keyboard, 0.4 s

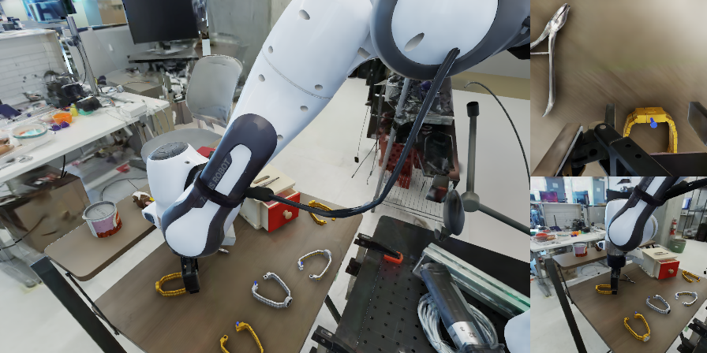R -168 591 444, 0 100 -1, 23 -1 -97, 71. Camera 611, 0 56 83, 100 0 0

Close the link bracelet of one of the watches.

> a3 x1
